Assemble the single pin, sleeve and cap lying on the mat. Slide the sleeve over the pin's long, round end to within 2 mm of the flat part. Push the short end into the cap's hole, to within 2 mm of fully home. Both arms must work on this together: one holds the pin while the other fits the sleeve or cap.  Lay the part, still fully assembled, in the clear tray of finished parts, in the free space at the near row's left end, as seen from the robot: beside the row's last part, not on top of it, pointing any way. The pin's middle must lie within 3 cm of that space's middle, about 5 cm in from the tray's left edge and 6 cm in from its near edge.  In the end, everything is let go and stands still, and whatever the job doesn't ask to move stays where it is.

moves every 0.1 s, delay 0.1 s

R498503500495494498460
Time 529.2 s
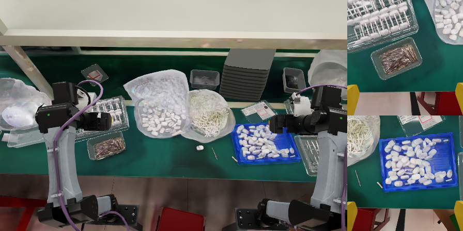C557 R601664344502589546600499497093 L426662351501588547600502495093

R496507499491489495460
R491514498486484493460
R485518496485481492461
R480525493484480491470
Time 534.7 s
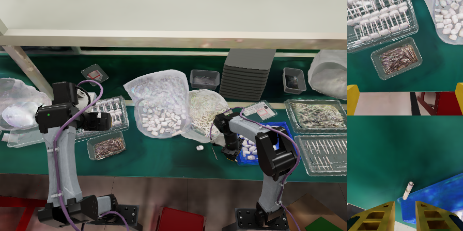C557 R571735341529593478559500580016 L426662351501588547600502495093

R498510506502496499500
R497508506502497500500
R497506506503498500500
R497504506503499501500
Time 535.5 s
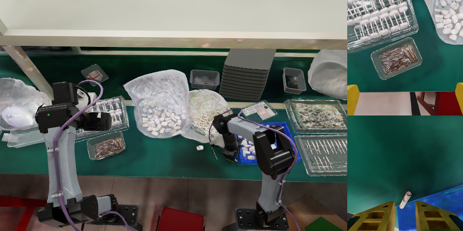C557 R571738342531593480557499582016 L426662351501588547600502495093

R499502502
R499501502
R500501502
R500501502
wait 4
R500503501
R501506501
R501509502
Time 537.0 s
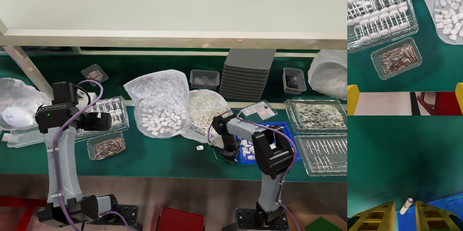C557 R571739342531593481555499584016 L426662351501588547600502495093

R501506502
R501505503
R502503502
R502503502
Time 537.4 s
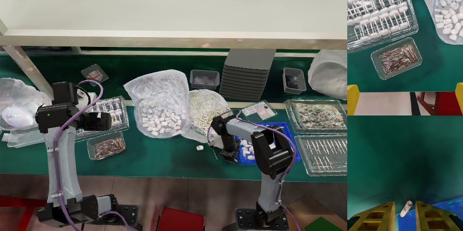C557 R570740342531593481554499584016 L426662351501588547600502495093

R502503502
R501503502
R502503502
R501503502
R502503502
R502503502
R501503502
R501503502
R502503502501501500495
R502503502501501500495
R501503502501502500495
R500503501500502500495
R500503501500502501495
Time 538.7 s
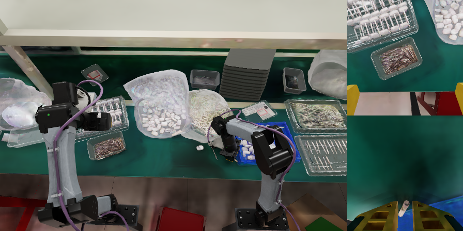C557 R571740342532593482554498584008 L426662351501588547600502495093

R500503501500502501495
R500503501500502501495
R500502500500502501495
R500502500500502501507
R500502500
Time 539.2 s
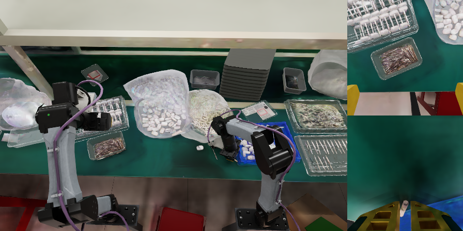C557 R571740342532593482554498584006 L426662351501588547600502495093

R500503500
R500502500
R500502500
R500503500
R500503500
R500503500
R500503500
R500502500
R500502500
R500502500
R500503500
R500503500
R499498500500501501490 L512509496498501500460
R499493500 L523518492496502500460
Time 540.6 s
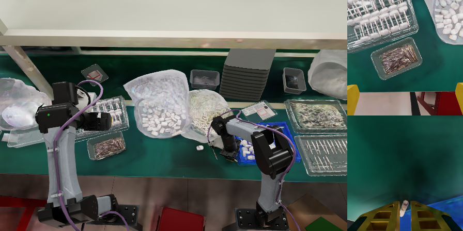C557 R571740342532593482554498584006 L426662351501588547600502495093

R499493501 L521516492497502500460
R490482500500506501495 L521513491499499501465
R481471499500510501495 L522512492502497502474
R481470499500510501495 L519510493502497502491
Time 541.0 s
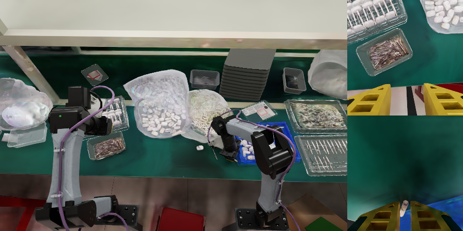C557 R571740342532593481554498584006 L433669348505591541599500490028

R474469498502516502495 L520512493502497501500
R469472495501520502495 L520514495502495501500
R473476493500518502495 L516513495502495502500
R469477489498520502495 L520514495502496501500
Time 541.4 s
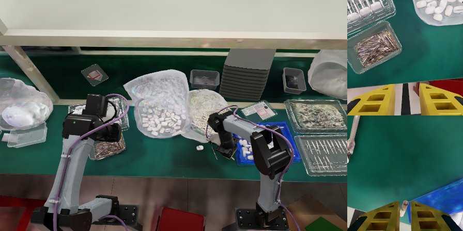C557 R566735342531593480564495577006 L442675344505592538599500487020

R468478480495522502495 L520514496503495501500
R472479478494519502495 L516511496503495501500
R468479477494521502495 L519513496503495501500
R465479476493523501495 L521515496504494501500
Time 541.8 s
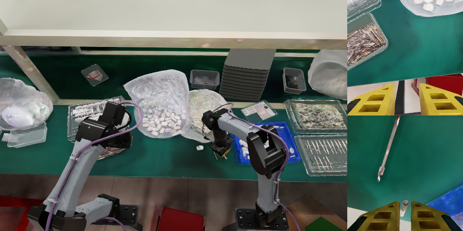C557 R558733344526594479576493564006 L451682340505593535599500484020

R469480478493519501495 L517513497504495501500
R466482476493520501495 L519514497503495500500
R465482474493523501495 L521514498504494500500
R470483477493520501495 L517512499504495501500
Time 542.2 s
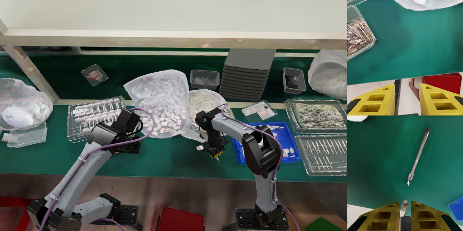C557 R548732341520595475588494548006 L459689337505594534599501484020

R467485477493521502495 L520515497503496501500
R465486476493523501495 L522518499503495501500
R470486478493519501495 L517517500502495501500
R467488478494520501495 L521520499501495501500
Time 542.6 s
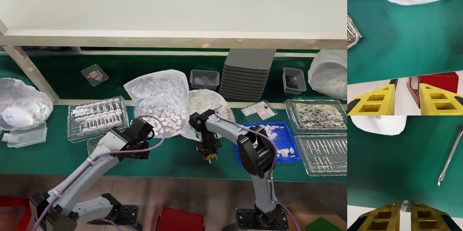C557 R538732339514595471595495530006 L468694334505594534598501483020

R465490479494522502495 L523521500501495501500
R470490483495519502495 L519518500502495501500
R469493485496520503495 L520520500501496501500
R470494487496519503495 L518519501502495501500
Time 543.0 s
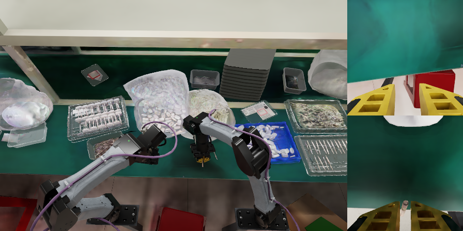C557 R531734335510594467599494513006 L475701331505595532598500483020

R471495488497519504495 L519519501502496502500
R477493488496514503495 L513514502502497502500
R479495489496510503495 L509511504502496501500
R483498488496508503495 L507510504503496501500
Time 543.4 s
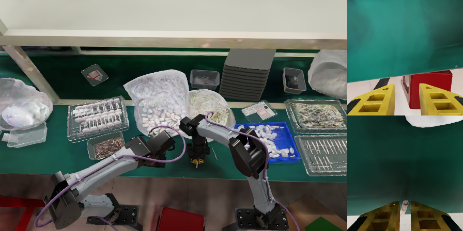C557 R525736335504595468600495497006 L481706330505595531599500483020

R483500488495506503495 L507512502502497502500
R485499487495505503495 L506512502502498503500
R487499486495504502495 L504510503502498503500
R488498485495503502495 L503509503502497503500
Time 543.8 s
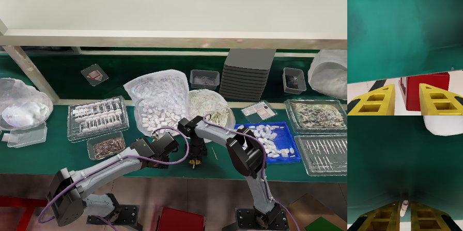C557 R522739336501595468600496491006 L484709329506595531599499484020

R489499485495503502495 L503509503502498503500
R488501484495503502495 L503509502502498503500
R487502484495502502495 L501508502502498503500
R487502484495501503495 L499506503502498503500
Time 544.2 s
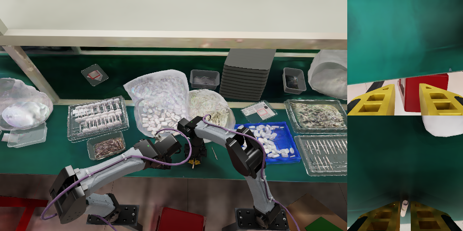C557 R522739336501595468599495488006 L486710329506595531599499484020

R487502484495500503495 L497505503502498503500
R488501484494499503495 L496504503502498503500
R488501484494499503496 L495504503502498503500
R488501484494499503496 L496503503502498503500
